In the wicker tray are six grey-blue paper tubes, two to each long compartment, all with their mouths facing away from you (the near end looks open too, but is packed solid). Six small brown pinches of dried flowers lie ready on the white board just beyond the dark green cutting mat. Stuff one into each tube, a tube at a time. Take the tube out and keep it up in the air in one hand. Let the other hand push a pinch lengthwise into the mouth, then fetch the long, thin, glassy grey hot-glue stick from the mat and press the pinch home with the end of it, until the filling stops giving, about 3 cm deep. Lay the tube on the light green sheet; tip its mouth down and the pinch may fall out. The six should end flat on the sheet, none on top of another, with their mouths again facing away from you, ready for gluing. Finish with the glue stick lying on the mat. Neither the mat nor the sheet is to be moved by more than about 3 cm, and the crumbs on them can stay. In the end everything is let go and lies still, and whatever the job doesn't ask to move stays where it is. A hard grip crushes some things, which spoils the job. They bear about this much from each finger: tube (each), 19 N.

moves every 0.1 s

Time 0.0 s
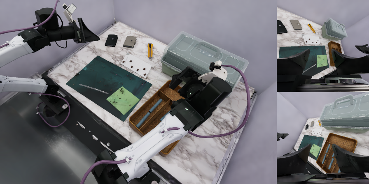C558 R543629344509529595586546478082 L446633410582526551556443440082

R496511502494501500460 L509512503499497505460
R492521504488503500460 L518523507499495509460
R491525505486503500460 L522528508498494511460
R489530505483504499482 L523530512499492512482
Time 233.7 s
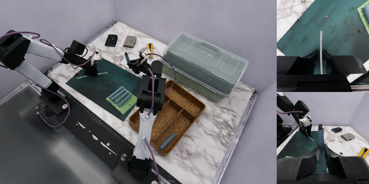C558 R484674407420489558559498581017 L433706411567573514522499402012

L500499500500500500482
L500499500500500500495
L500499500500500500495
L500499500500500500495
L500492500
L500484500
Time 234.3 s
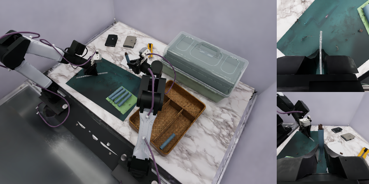C558 R484674407420489558559498581017 L433706411567573514522499402006

L500471500504504504495
L501459502508509507495
L503451504513513511495
L501453502516516515495
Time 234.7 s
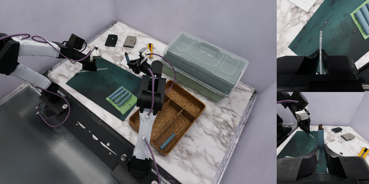C558 R484674407420489558559498581017 L435694412566574515514507401006

L498461497516517518495
L495465496515517520495
L496465498516516521495
L499463500517516521495
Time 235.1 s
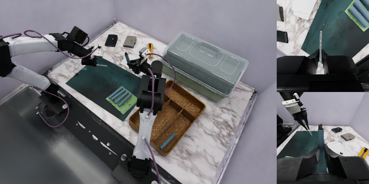C558 R484674407420489558559498581017 L437683411558580514494522403006

L502463501518516520495
L503465502518516520495
L505468503518515521495
L508468504518515522495
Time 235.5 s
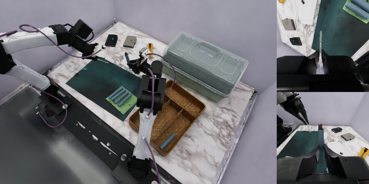C558 R484674407420489558559498581017 L441671411550585518473535410006

L510467505519515521495
L510465506519515520495
L508465506520515520495
L508464505520515520495
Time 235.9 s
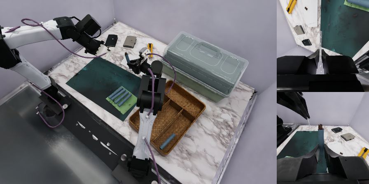C558 R484674407420489558559498581017 L448661411540588524453543423006

L509463505520516520495
L510463505520516521495
L510463506520516521495
L510463505520516521495
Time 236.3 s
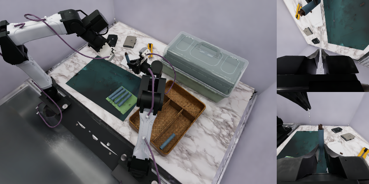C558 R484674407420489558559498581017 L455651412533589532435546440006

L509463505521516521495
L508461505521516520495
L509462504521516520495
L510463504521516521495
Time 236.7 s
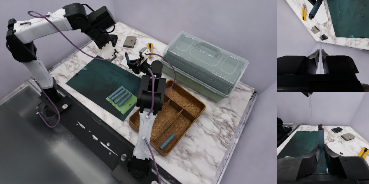C558 R484674407420489558559498581017 L461641412527587541420544460006

L513469502521517521495
L515473501522517521495
L518480499522517521495
L521483497522517521495
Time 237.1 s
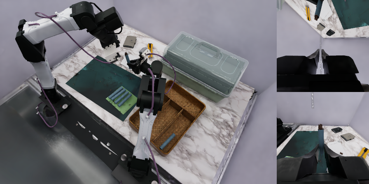C558 R484674407420489558559498581017 L469636411523584550408536482006

L524487497522516519495
L522490497520514517495
L518490498519511515495
L510488500515507510495
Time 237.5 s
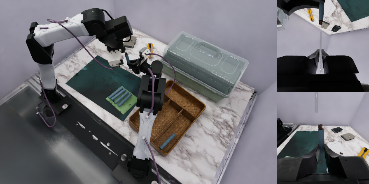C558 R484674407420489558559498581017 L477636409519580557403524500006

L504491501512504507495
L499496501509501504495
L498499501508500503495
L499501501507500502495
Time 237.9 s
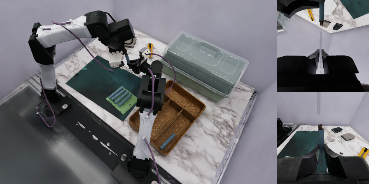C558 R484674407420489558559498581017 L478638409518579559402520503006

L499501500507500502495
L499498500507500501495
L498497500507500500495
L498495499507500500495
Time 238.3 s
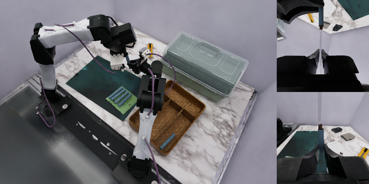C558 R484674407420489558559498581017 L479642409517579559402519503006

L497493500507500500495
L496488500507500499495
L495487500507500500495
L495486500507500500495
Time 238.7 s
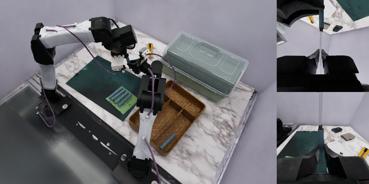C558 R484674407420489558559498581017 L480643409517579559402519504006

L494485500507499500495
L494485500507499500495
L494485500507499500495
L494486500506499500495
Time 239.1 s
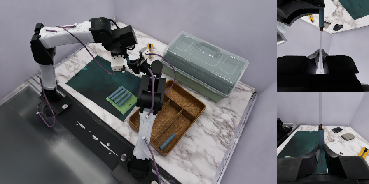C558 R484674407420489558559498581017 L480642409517577561402518504006

L494488501505499499495
L494490502503499499495
L495494501
L498500500
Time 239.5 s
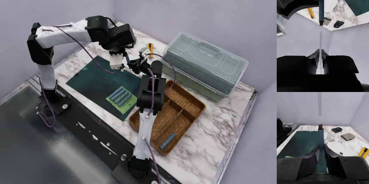C558 R484674407420489558559498581017 L478638409518574564402520505006

L500505500
L501506499
L501506499
L501506500
L501505500
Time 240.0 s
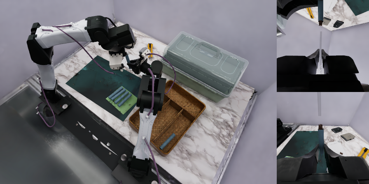C558 R484674407420489558559498581017 L478638409518574564402519505006

L502504500
L502503500
L502503500
L502503500
L502503500
L502503499
L502503500
L502503500
L502502500
L502502500
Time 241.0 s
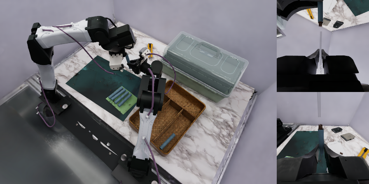C558 R484674407420489558559498581017 L478639409518575564402519505006

hold
hold
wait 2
L501501500
L502504500
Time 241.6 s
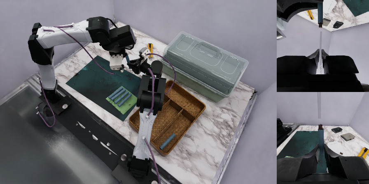C558 R484674407420489558559498581017 L478639409517575564402519505006

L503506500
L503510499
L503511499
L502510499
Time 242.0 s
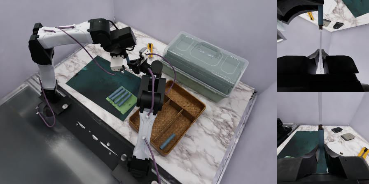C558 R484674407420489558559498581017 L479641409517575564402519505006

L502506499
L501504499
L501502499
L500502499
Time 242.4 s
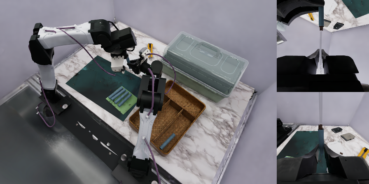C558 R484674407420489558559498581017 L479642409518575564402519505006

L500502499
L500502499
hold
hold
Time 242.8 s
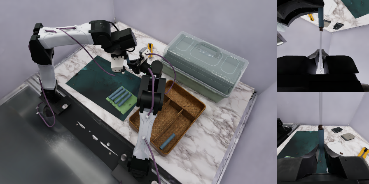C558 R484674407420489558559498581017 L479643409517575564402519505006

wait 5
L499500500
L499501499
L500503499
L500504499
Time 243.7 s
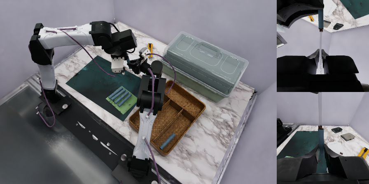C558 R484674407420489558559498581017 L480644408517575564402519505006

L500504500
L501504501
L501503501
L501502501
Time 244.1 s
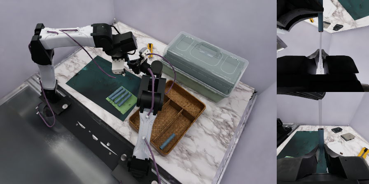C558 R484674407420489558559498581017 L480646408517575564402518505006

hold
hold
L499496501
L499496500
